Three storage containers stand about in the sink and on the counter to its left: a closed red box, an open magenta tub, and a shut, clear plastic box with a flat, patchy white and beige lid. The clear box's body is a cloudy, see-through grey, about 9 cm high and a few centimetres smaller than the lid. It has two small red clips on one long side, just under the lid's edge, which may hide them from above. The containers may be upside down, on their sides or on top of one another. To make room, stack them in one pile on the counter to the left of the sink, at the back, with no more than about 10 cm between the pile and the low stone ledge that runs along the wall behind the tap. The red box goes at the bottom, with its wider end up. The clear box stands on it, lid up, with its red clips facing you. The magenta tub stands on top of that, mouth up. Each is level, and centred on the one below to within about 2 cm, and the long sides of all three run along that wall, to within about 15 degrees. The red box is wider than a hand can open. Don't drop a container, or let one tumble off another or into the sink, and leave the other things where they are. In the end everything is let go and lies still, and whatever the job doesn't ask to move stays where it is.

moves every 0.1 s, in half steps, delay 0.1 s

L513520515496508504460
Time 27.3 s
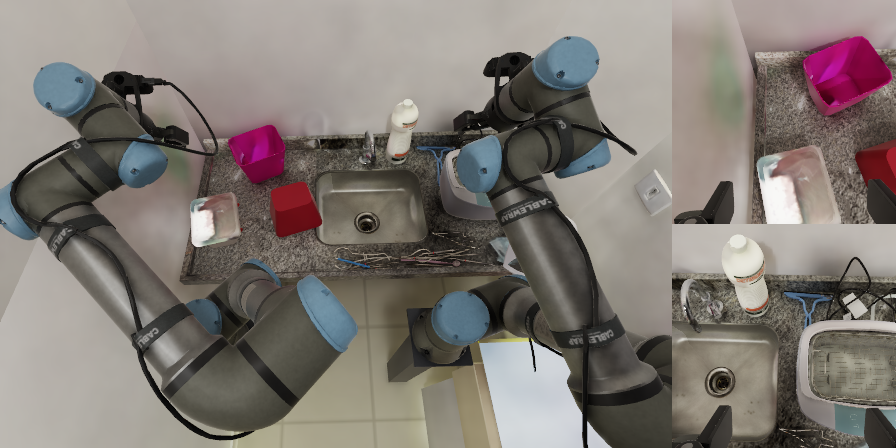C561 R579651395499588547600499504088 L396652388497588548600502503087

L526540531490518509460
L549574555483532517460
L562594571477540523476
L572608582473548525493
L570608582473550525500
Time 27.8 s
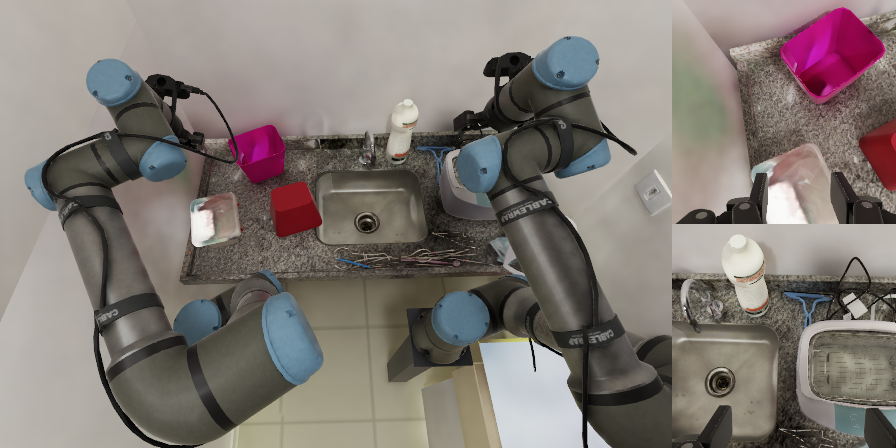C561 R579651395499588547600499504088 L405665398495592539598513482045

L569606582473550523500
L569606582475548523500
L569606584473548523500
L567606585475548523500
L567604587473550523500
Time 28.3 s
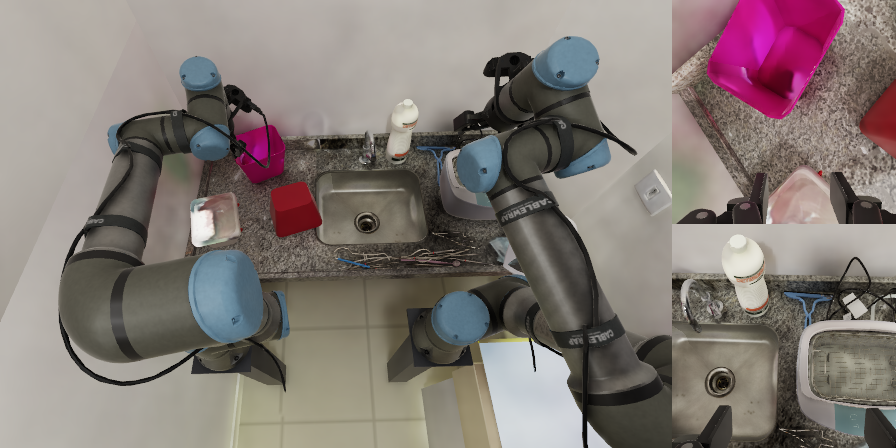C561 R579651395499588547600499504088 L421690417489597521580522443045

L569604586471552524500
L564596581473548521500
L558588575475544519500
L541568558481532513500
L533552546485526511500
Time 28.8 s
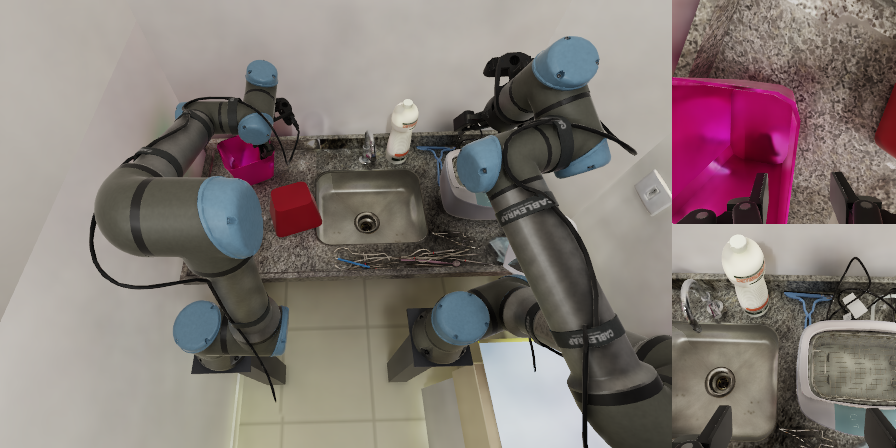C561 R579651395499588547600499504088 L435712435478597507549518415045

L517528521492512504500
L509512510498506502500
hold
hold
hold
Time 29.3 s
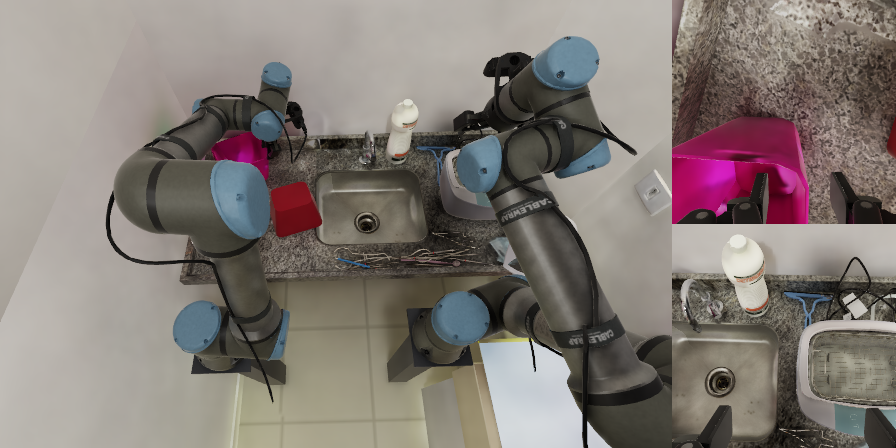C561 R579651395499588547600499504088 L438717439475597505542515410045

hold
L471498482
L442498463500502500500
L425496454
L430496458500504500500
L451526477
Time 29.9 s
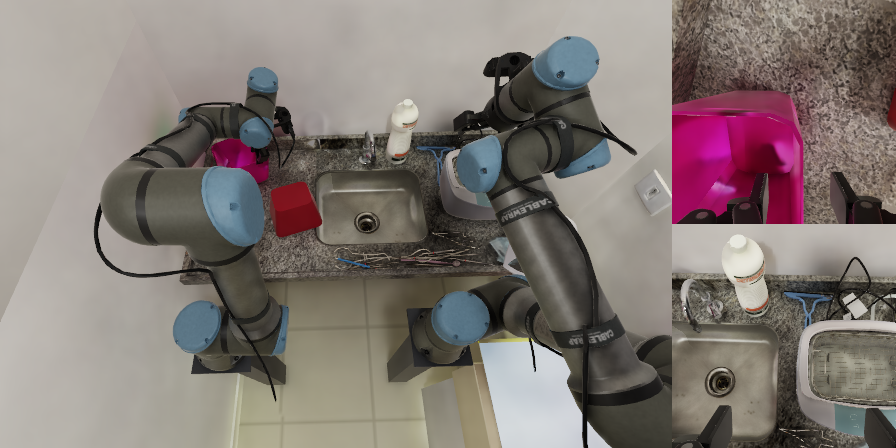C561 R579651395499588547600499504088 L428717433475597505541515410045

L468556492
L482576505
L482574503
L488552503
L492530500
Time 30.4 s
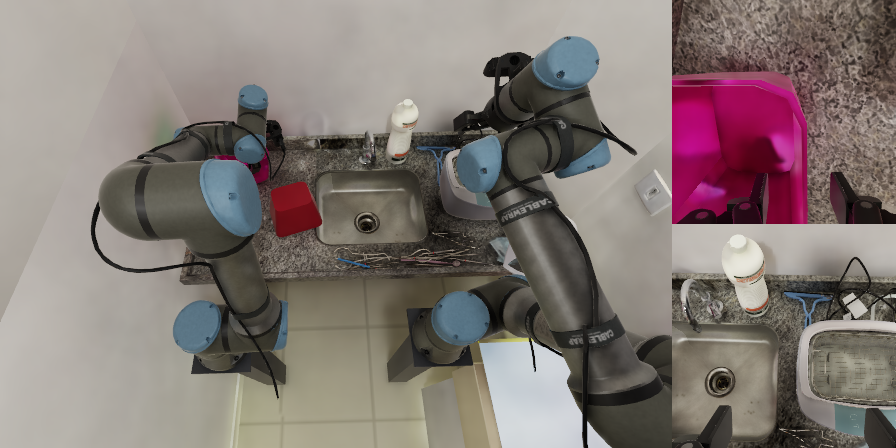C561 R579651395499588547600499504088 L421728432475597505540515410045

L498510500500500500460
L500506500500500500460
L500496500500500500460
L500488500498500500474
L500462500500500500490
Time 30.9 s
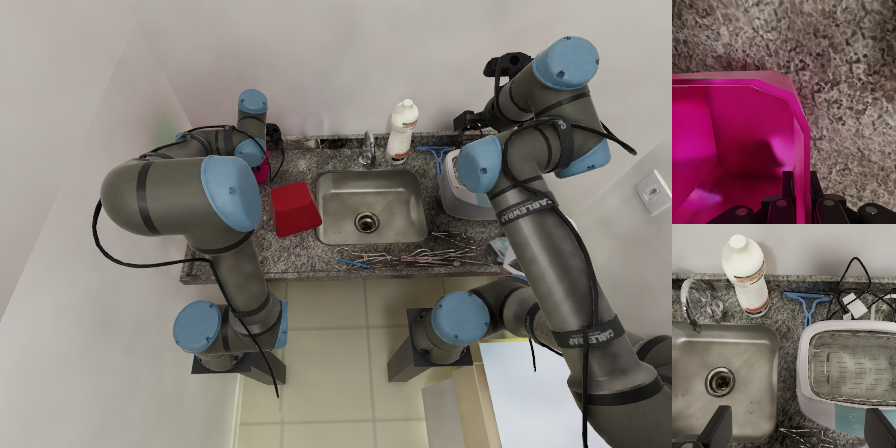C561 R579651395499588547600499504088 L421730432475597505540515410007

L500438502500500500495
L500450502502500500495
L500476502500500500495
hold
hold
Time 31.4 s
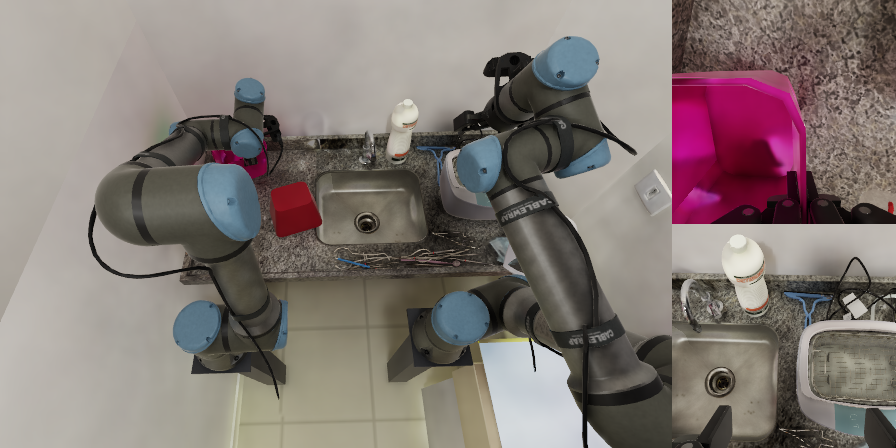C561 R579651395499588547600499504088 L421722432475597505540515410004

hold
hold
R480518503492508500460 L451504513500526500495
R458538506486516499460 L403506525500552500495
R432560510478526497460 L385520528500562500495
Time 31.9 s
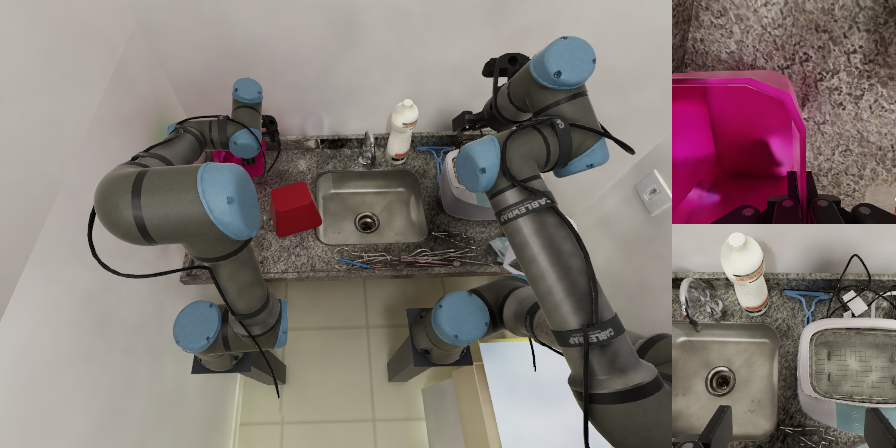C561 R577653395500589545600499501080 L416722433476597507532515406004

R425566512474528497460 L407526523500550500495
R419574512470532498460 L443536513498532500495
R417572512472530499460 L462536508498520500495
R424566510476528499463 L486528503498508500495
R434556510478524499478 L494520500
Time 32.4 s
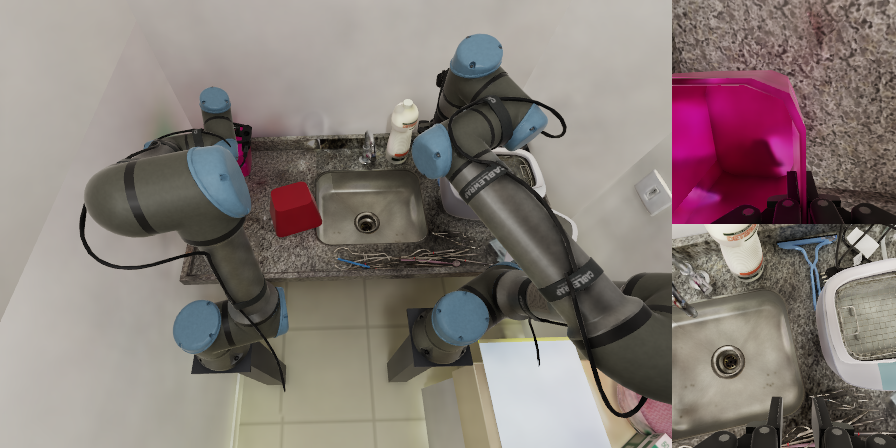C561 R560668398510596524598495479016 L399728437479597514502515401004

R464530506488514499492 L500512500
R484512503494506500500 L502508500
L502504500
hold
hold
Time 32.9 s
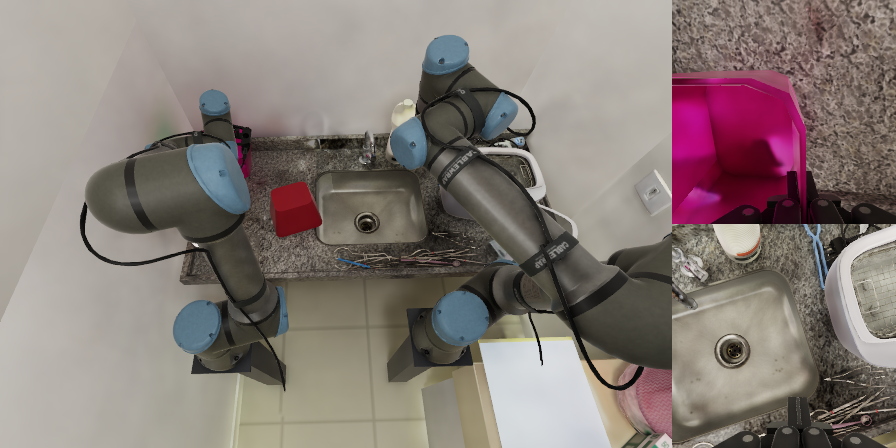C561 R554674399512598516596493472001 L399730438479597514501515401004

hold
L500502498500500500540
R500498500 L500500498500500500540
R468532502492510498500 L508470494500500500540
R438564503482522499500 L514436491500500500540
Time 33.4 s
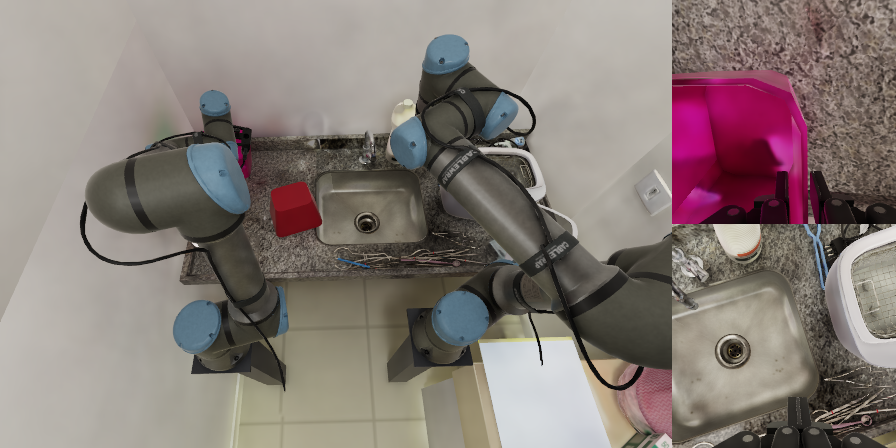C561 R553674399512598516595493471001 L399730437479597514501514401024

R404598505472532498500 L528424468490494495537
R398604505468536500500 L539436448479486489524
R390610506466536498500 L552462425467478484511
R390608508468538498500 L556478419463476482500
R388606508468536496500 L558504417457474480500
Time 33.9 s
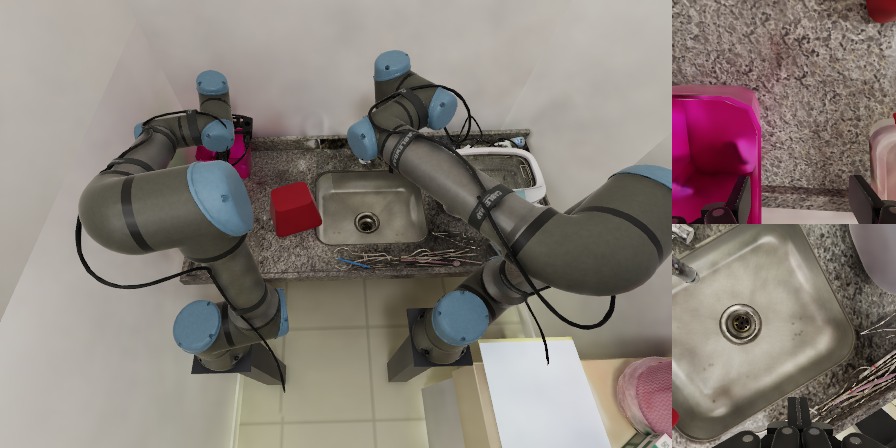C561 R532695400514599490585483451001 L407718427485599498511499401068

R388606508468538496500 L558516421457474480500
R386606506468536496500 L560530425455474480500
R386606508468536496500 L562534427453474480500
R386606510466538496500 L564538428451474481500
R387604514464540496500 L564538428451474481500
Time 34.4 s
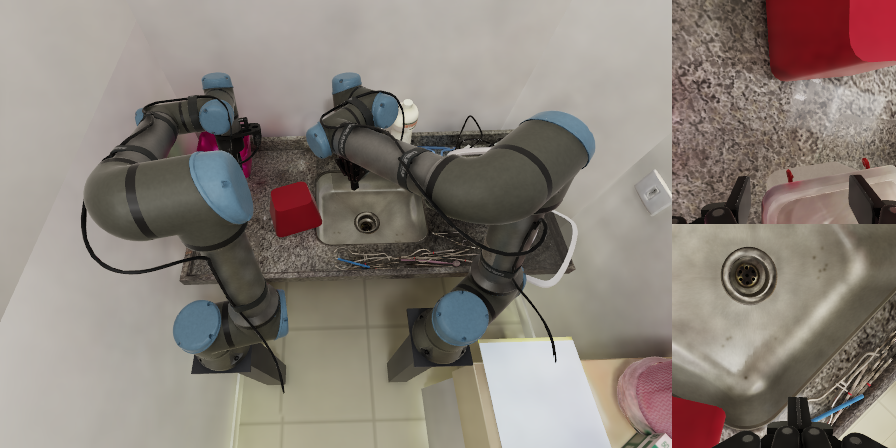C561 R507719402510592462568466435001 L421722409505592462528462412068

R403602517464540498500 L562536431453474482500
R419598522466536500500 L561532435455476482500
R451580525470530502500 L547524449463480486500
R471564526476524503500 L538518462471484488500
R493534514486514503500 L519510481484490495500
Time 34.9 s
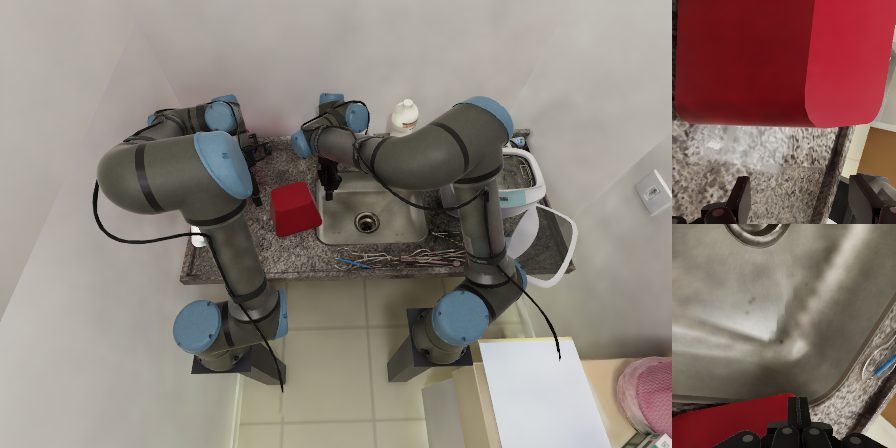C561 R488740407496579438548447430001 L434730394525572436534431436068

R498516506494506500500 L508504492494496498500
hold
hold
hold
hold
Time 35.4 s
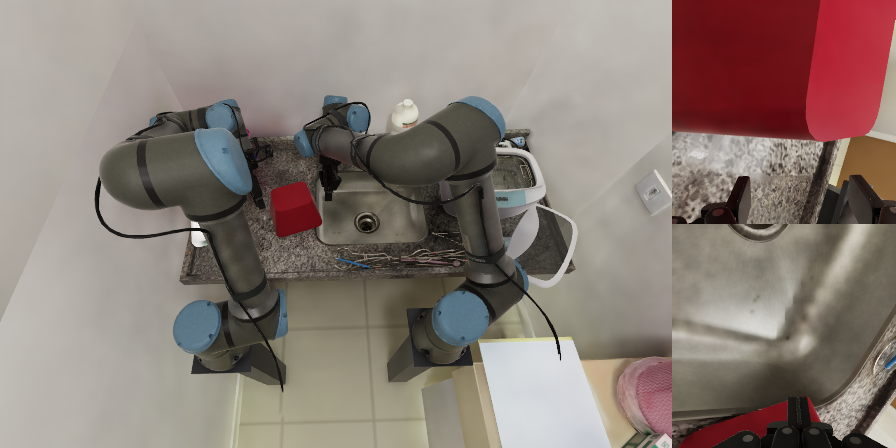C561 R487743408493576435546445430001 L435730393528569433535428441068

R500542496 L510538501502496494500
R498584494 L520574505505490490500
R496590494 L526578507505490490500
R494562494 L522550507502494496500
R496526496 L524520509
R498510496 L530510508
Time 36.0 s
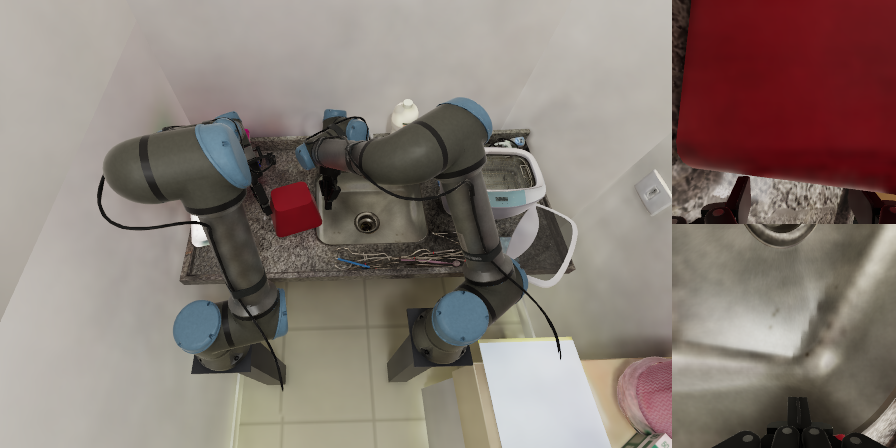C561 R487757408493576435546445430001 L440742394535569436534427440068

R498500498 L531502510
R498498498 L528502508
R498498498 L518500507
L514500505
L506502504
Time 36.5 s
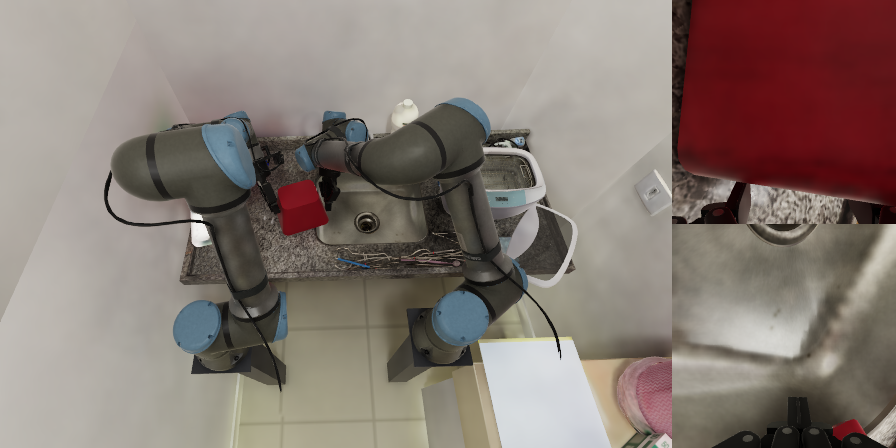C561 R486757407493576435546444430001 L445742396535569436535427441068

L504502502
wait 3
R496498498 L504500502
R492496498 L508500504
R492496498 L508500504
R492496498 L506502502
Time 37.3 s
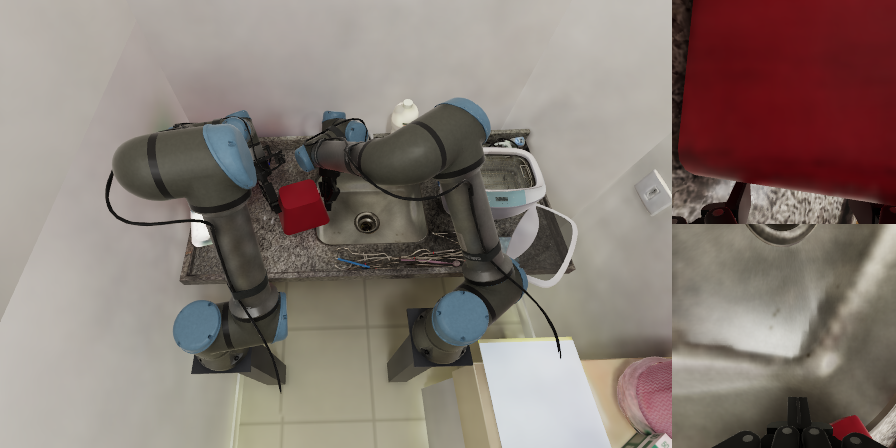C561 R486757407494576435545444430001 L446742396534569436535427441068

R490496499 L506502502
R490496499 L506502502
R490496499 L506502502
R490496499 L506502502
R490496499 L506502502
R490496499 L506502502
R488482509510502505500 L502488506510500501500
R487470519519502509500 L501474512520500505500
R484462529531502512500 L499464516530500508500
R484464533533500512500 L499466520535500510500
R486472529531500510500 L501476516530500508500
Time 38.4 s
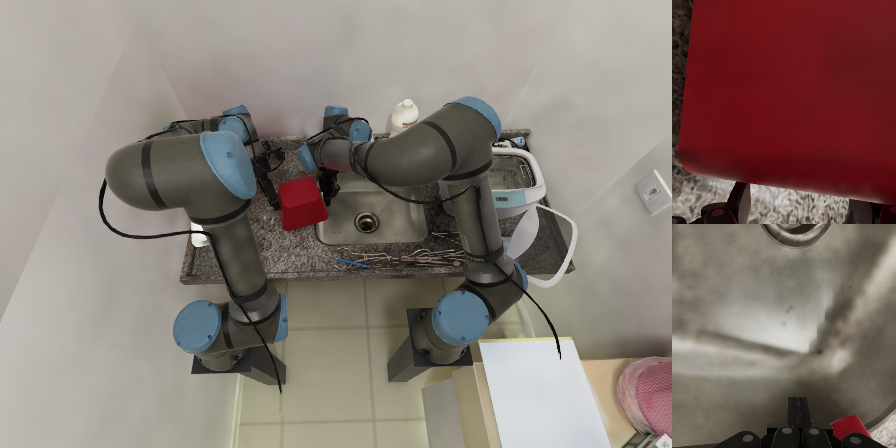C561 R485753411490583445547456424001 L446738398531577445537437432068

R487480523523500509500 L501484514524500507500
R491490511512500505500 L502494506512500503500
R492494504 L502496504
R494496498
R494496498
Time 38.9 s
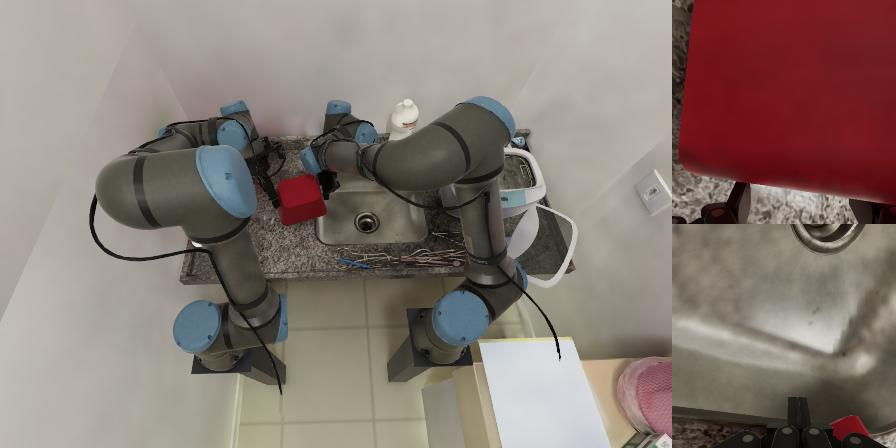C561 R484750414486589457548468418001 L445735400528585456539448424068

R494496498
R494496500
R494498498
R494498498
R489492511510500505500 L502494508512500503500
R485484523523500509500 L503488514524500507500
R482476537537500514500 L501482520539500512500
R480472541543500516500 L499480522543500514500
R480470543547500518500 L499482524547502516500
R480472541547500518500 L499484524547502514500
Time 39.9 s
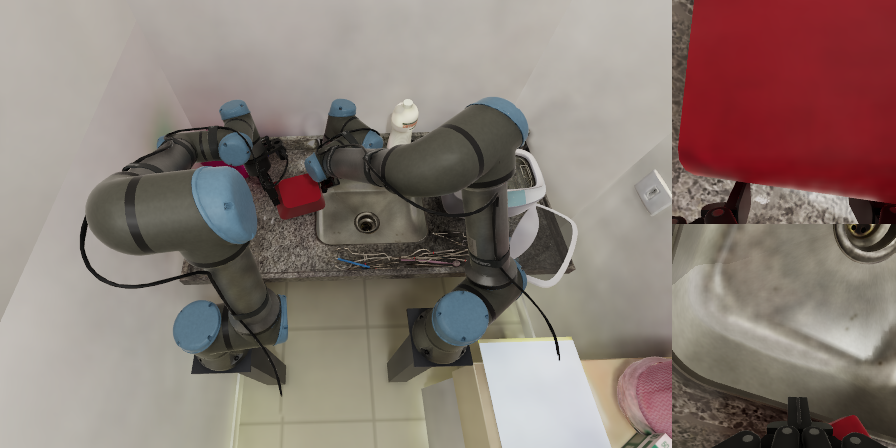C561 R482747421479595478549491413001 L444733403520595477543470415068

R482472541547500518500 L499488524547502514500
R480472539545500516500 L499490524547500514500
R482474537545500516500 L499492524547500514500
R482476535545500516500 L499494524547502514500
R484478533547500518500 L499496522547502514500
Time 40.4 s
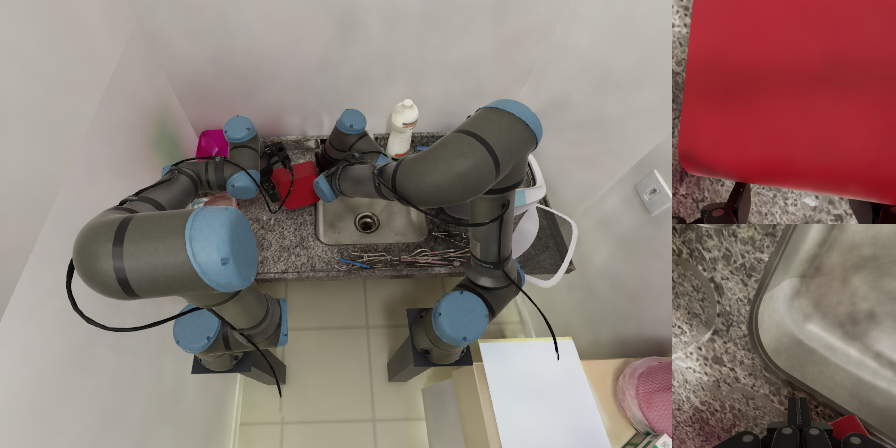C561 R480742431467594514547529417001 L443730409509599513543508410068

R484478531547500516500 L499500522547502514500
R486482529547500516500 L499504520547502514500
R485486527545500514500 L499506522547502514500
R487490525545498516500 L501510520547502514500
R487490523547498516500 L501512520547502514500
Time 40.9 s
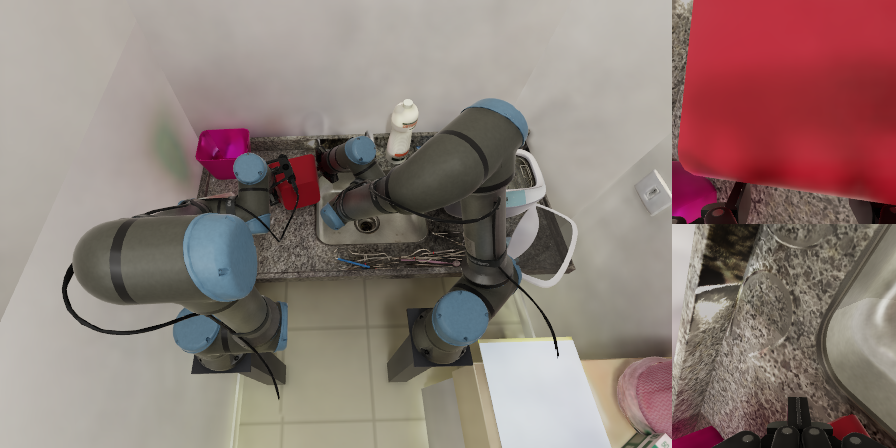C561 R478737439458578547541562433001 L442731414498588548539545420068

R487496519547498516500 L501518518547502514500
R489500517547500514500 L501522518547502514500
R489508513539500512500 L501526514539502512500
R490514509530500508500 L503526512532502508500
R492516504520498507500 L502524508522502507500
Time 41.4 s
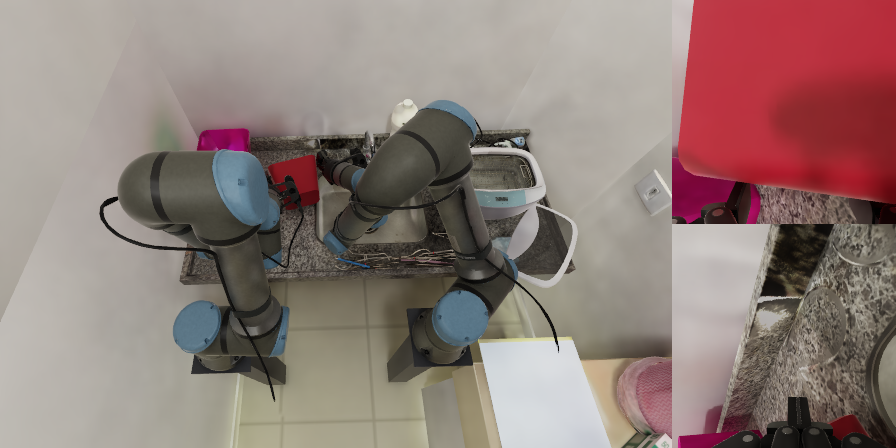C561 R477736444451552570533585460001 L441735417490566575532573440068

R492514502516498505500 L504520508518502505500
R492510500508498504500 L504510504508502504500
R494504498 L504504504
R494502496 L504500502
R494500496 L504500502
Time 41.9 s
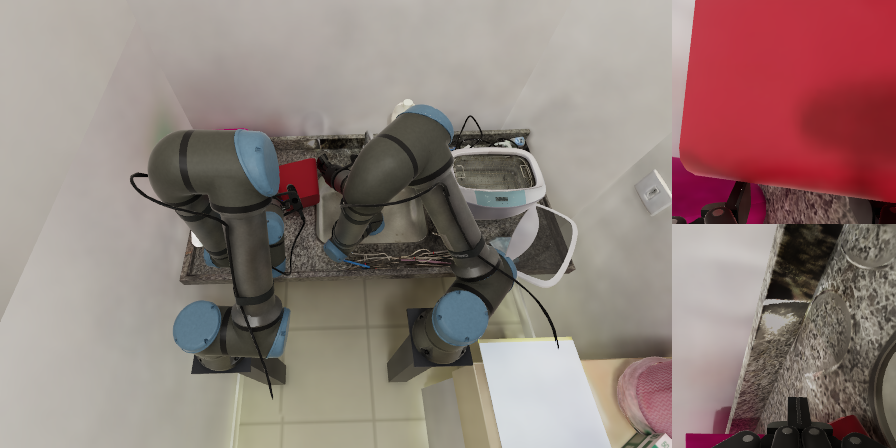C561 R477738445450544574530590468001 L441739418488558581530580447068

R494500496 L504500502
R494500496 L504500502
R494500496 L504498502
R494500496 L504498502
R506496498 L494500498
R518492497 L486500495
R522494493476504493540 L484500495479500491500
R522500491453512486540 L488502497457500482500
R517502485433518482540 L492496498443498475500
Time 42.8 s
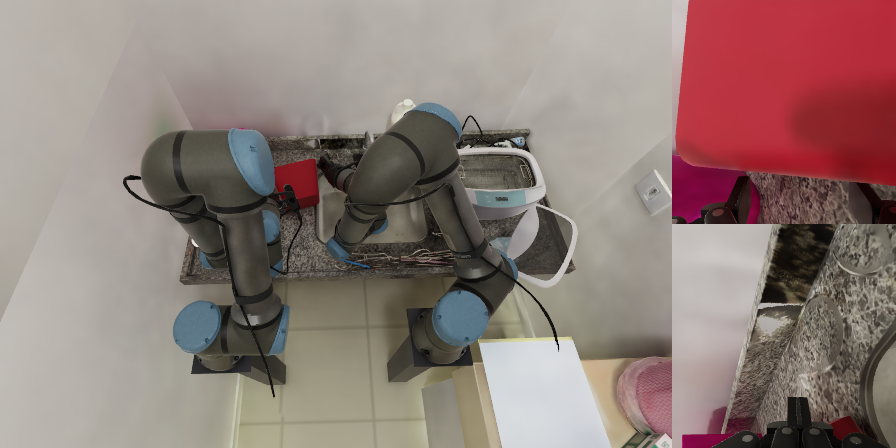C561 R479738443451551571532586460007 L439740418491564576532574441068

R517504483433518482540 L494498498441500477500
R513502481429520482540 L496498498439500477500
R511502481429520482531 L498498500437500475500
R507500480427520482519 L498498500436498473500
R503500478427518480506 L500498500437498475500
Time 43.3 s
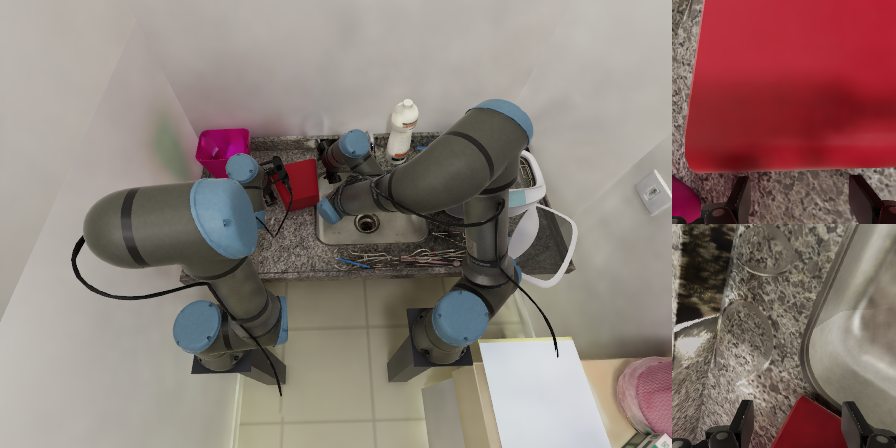C561 R482739439471588537533545417065 L438740417506593536543531415068

R501500476425518480500 L502496500437500475500
R499502476427520480500 L504498500437500475500
R501504476427520480500 L502498502436500473500
R499502476427520480500 L502500500435500475500
R501502480439516485500 L502500500447500479500
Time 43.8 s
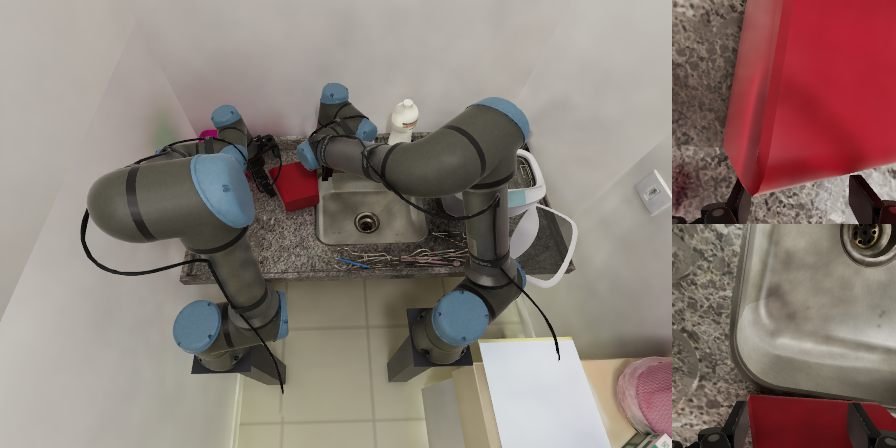C561 R482739433487598483522486403069 L439739417525596487544477413068

R499502486453512488500 L502498500459500484500
R495504490478506493500 L506500502479500491500
R488502497490502497500 L512500505492500496500
R488504495 L514502505
R488502499 L512500505
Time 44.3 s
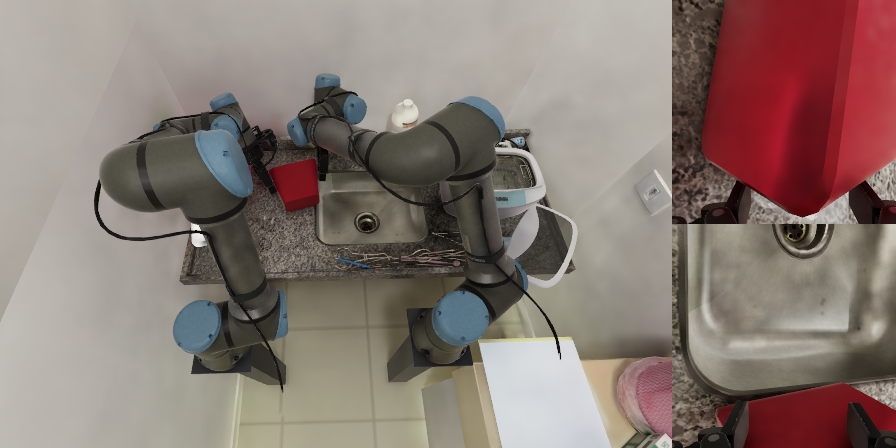C561 R481739430492591459513460409069 L441739417534588466540453421068

R494502498 L506500504
R494502498 L504500502
R494502498 L504500502
R494502498 L504500500
R494502498 L504500500
R494502498 L504500500
R494502498 L504500502
R494502498 L504500502
R492482504512504505500 L503482510512504503500
R490464509524506509500 L501464518526510507500
R491458515541508512500 L499458528541512510500
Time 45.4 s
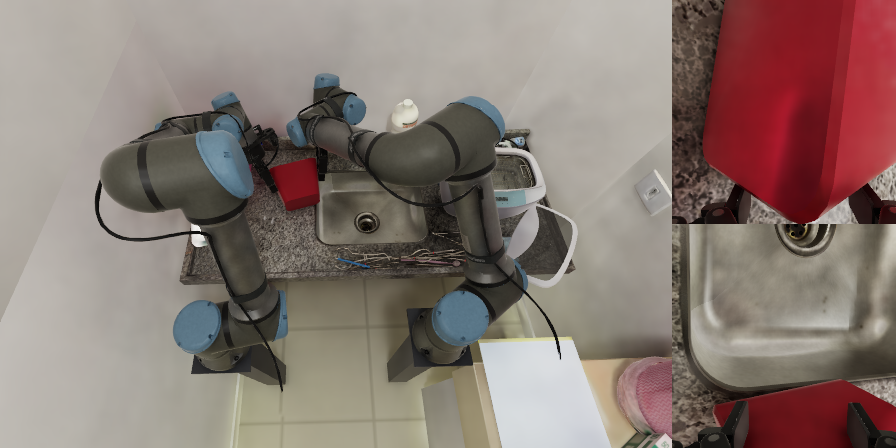C561 R480738430491592462512464408069 L441738419532589469540457419068

R491466517545508514500 L500466532547512512500
R491478515541508512500 L501478528541510510500
R491484511531506510500 L501484522532508508500
R492492506516502505500 L503492510516504503500
R492494502506500504500 L504496504508502500500
